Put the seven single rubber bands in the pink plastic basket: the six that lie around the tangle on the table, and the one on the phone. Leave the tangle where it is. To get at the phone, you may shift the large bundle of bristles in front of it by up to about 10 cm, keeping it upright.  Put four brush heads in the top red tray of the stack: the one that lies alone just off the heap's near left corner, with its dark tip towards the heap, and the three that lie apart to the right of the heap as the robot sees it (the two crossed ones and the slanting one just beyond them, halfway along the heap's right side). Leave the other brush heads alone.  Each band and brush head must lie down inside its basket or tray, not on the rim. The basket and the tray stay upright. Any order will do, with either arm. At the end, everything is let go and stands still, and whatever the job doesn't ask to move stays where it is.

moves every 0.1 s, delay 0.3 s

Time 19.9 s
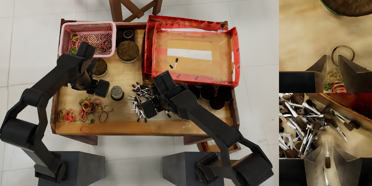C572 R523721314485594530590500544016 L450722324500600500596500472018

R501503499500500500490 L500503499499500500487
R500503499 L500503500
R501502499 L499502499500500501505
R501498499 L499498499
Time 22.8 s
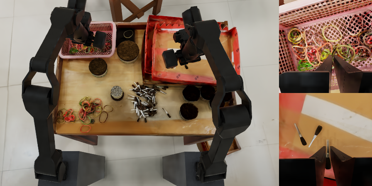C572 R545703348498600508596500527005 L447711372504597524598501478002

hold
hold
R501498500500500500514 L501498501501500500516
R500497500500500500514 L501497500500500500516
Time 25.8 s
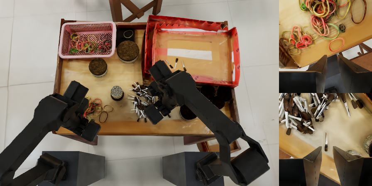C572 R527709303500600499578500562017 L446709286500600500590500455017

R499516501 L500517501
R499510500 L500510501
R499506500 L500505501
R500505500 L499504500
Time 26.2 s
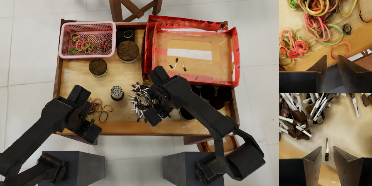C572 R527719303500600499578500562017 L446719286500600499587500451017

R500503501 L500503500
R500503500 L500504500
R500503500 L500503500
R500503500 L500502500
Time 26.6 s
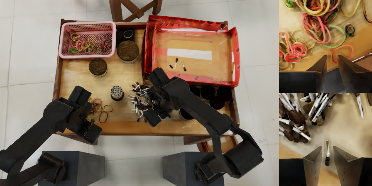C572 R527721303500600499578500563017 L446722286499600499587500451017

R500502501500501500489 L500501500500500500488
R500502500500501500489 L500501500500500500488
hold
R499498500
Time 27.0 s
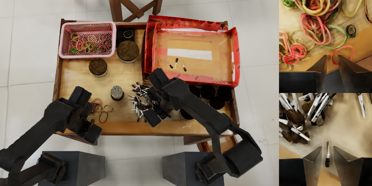C572 R527722303500600499578500562013 L446722286499600499587500451012

R500495499 L500498500
R500492500 L500495500
R500483501 L500484500
R500475501 L500474501
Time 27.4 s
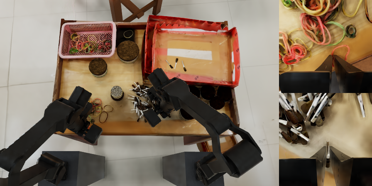C572 R527722303500600500579500562004 L446723286499600499587500451002

R499468500 L500468500
R500466499 L500466500
R500478500 L500479500
R500492500 L500492501
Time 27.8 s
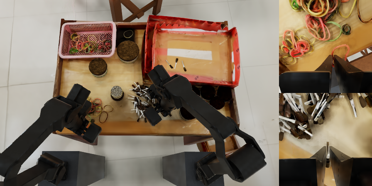C572 R527714303500600499579500562004 L446715286499600499587500451002

R500500500
hold
hold
hold
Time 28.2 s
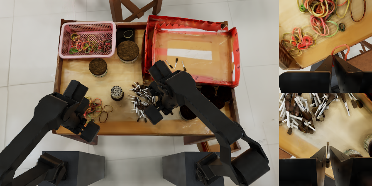C572 R527707303500600499579500562004 L446708286499600499587500451002

R501490503 L498499516501499499500
R503480505501502500500 L497497532502498499500
R507469515502504500500 L495491551503497499500
R512465522501506500500 L493486562504496500500
R518468534502507501500 L492483567506496499500
R522475539502508500500 L493482567507495499500
R524485544502509500500 L492482568506494499500
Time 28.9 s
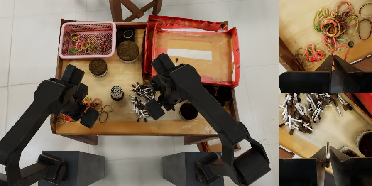C572 R529699307500600500581500558004 L444706301500600502589501454002

R524491546502509501500 L492482569506494499500
R525500546503509501500 L492485568507494498500
R524506546503509500500 L493489568507494498500
R522514544502509500500 L493498569506494499500
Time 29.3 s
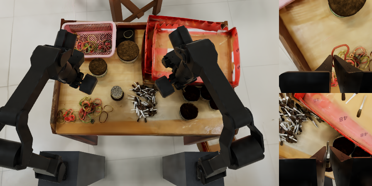C572 R538690322499600503587499548004 L442700329502599510592503461002

R521519542502508501500 L492505568506494499500
R517524533502506501500 L493522556505496499500
R513527525502504500500 L495536545504497499500
R506523515501503500500 L498538527503497499500
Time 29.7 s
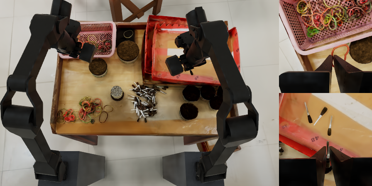C572 R548694340499600506593499537004 L440698357502598519595504469002

R503519509 L499532514
R502510504 L499517505
R501504501 L500506502
hold
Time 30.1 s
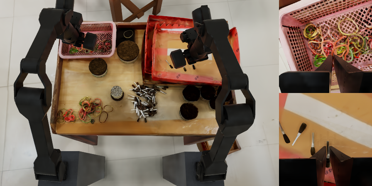C572 R552704349499600508595498532004 L438711372502597524596504473002

hold
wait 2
R500498500500500500515 L500499500500500500516
R500497500500500500515 L500497499500500500516
R501492499501501500508 L503483494499500500509
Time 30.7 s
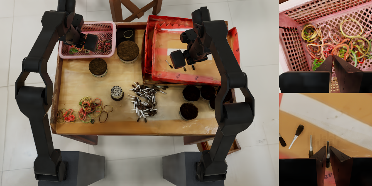C572 R553706349499600508595498531004 L438714373502597524596504474002

R502489497502502501500 L504471488
R504484495504503501500 L512463471498502501500
R505481493505504501500 L519464457496503501500
R505476492508506502523 L525475445494503501500
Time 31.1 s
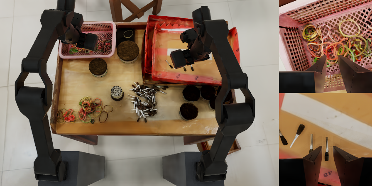C572 R553704349499600509595498531017 L439710371503597524596504474018

R506472492511508503523 L526485440494503501500
R506470491512509503511 L526497437493503501500
R506469491513509504500 L527502437493504501500
R506470490513509504500 L527507437493504501500
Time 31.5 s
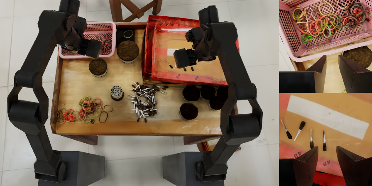C572 R555695346498598518597497524036 L447697353502598518595503470018

R507471490512509503500 L527510438494504501500
R506474491510507502500 L527515438494503501500
R506477492508506502500 L526517439494503501500
R506482492506504502500 L524520444495502501500
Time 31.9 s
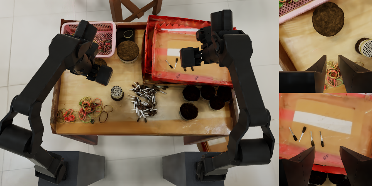C572 R557683343497593535599499511039 L457697328502600509593502464018

R505485492504503501500 L523521449496502500500
R504493493503502501500 L516519462497501500500
R504498494 L511516474
R502501496 L505509488
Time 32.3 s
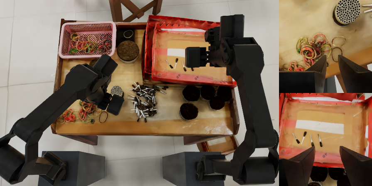C572 R559674339498589545600500504039 L466704304499600502592501461018

L502503496
hold
hold
hold
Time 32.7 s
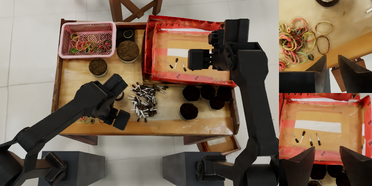C572 R560673337499588547600501502039 L470709295500600500592500460018

L499513500
L499526501
L499530500
L500525500
L499516500
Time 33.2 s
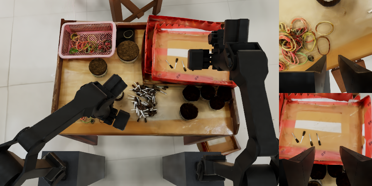C572 R560673337498588547600501502039 L470712295500600500592500460018

L500510500
L500506500
L500505500
L500504500
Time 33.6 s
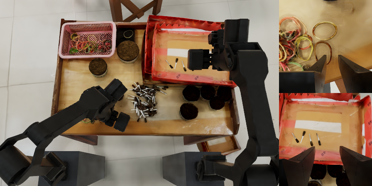C572 R560673337498588547600501502039 L470720295500600500592500460018

L499504500
L499504499
L500503500
L500502500500501501487
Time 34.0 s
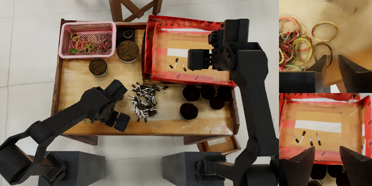C572 R560673337498588547600501502039 L470722295500600500592500460018

L500502500500500501487
hold
L500501500499500500505
L499498500
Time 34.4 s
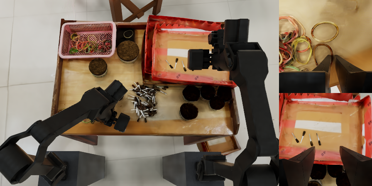C572 R560673337498588547600501502039 L470723295500600500592500460004

L500494500
L500484499
L500475500
L500468500
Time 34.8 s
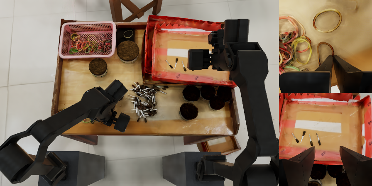C572 R560673337498588547600501502039 L470722295499600499592500460002

L500465500
L500478501
L500493500
hold
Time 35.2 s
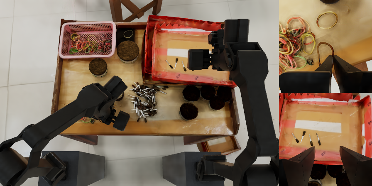C572 R560673337498588547600501502039 L470712295499600499592500460002

hold
hold
hold
L496498514501500500500
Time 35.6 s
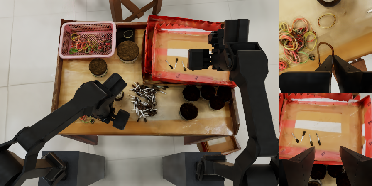C572 R560673337498588547600501502039 L470709295499600499592500460002

L492497528502499499500
L487491546504498499500
L484487555504498499500
L483482561505497499500
L482481561506496499500
L483481561507496499500
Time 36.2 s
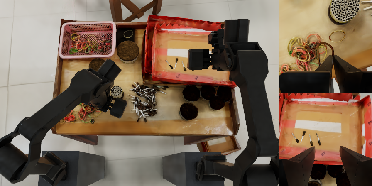C572 R560673337498588547600501502039 L467707308501600502592500462002

L483482561506497499500
L482486562506497499500
L482488562507496499500
L483499562507496499500
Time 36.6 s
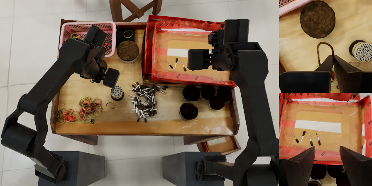C572 R560673337498588547600501502039 L460700333502599511594501467002

L483508561506496498500
L487525548504497499500
L490537537504498499500
L495536522503499499500
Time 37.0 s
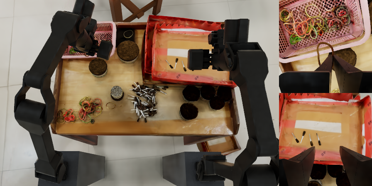C572 R560673337498588547600501502039 L454698358503598519596503472002

L498530511
L500515503
L501505501
hold
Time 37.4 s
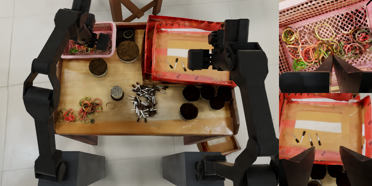C572 R560673337498588547600501502039 L450711371504597524597503475002

hold
L500498500500499500516
L500496500500500500516
L502484496500504501508
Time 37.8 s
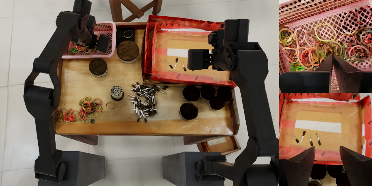C572 R560673337498588547600501502039 L450714371504597524597503475002

L503473492500509502500
L508463478499518503500
L512459466497525504500
L517467453496531505500
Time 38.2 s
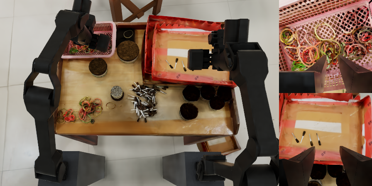C572 R560673337498588547600501502039 L451710370504597523596503472018

L520475447496535505500
L521487442495538506500
L521494441495540507500
L521503440495540507500
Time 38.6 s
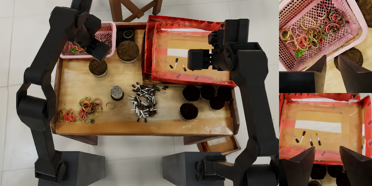C572 R560673337498588547600501502039 L456695356506598518579506439018

L521508441495540506500
L521515442495538506500
L520520444496535506500
L516527453497529505500
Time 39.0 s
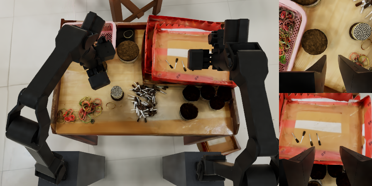C572 R560673337498588547600501502039 L464693332506600508535505406018

L514531461497523503500
L509528475498515502500
L506523485499510502500
L502512495500504501500
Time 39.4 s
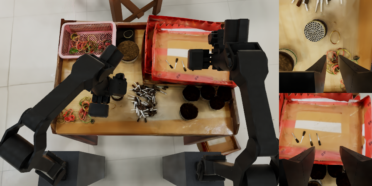C572 R560673337498588547600501502039 L471701311501600500490501401018

L500504499
hold
hold
hold
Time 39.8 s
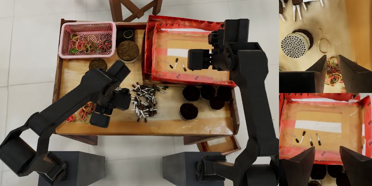C572 R560673337498588547600501502039 L473709305499600499478499403018

hold
L500513501
L500526501
L499530500
L500525500
L500517500
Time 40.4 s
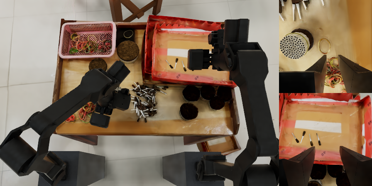C572 R560673337498588547600501502039 L473712305499600499478499402018

L500510500
L500505500
L500504500
L500503500
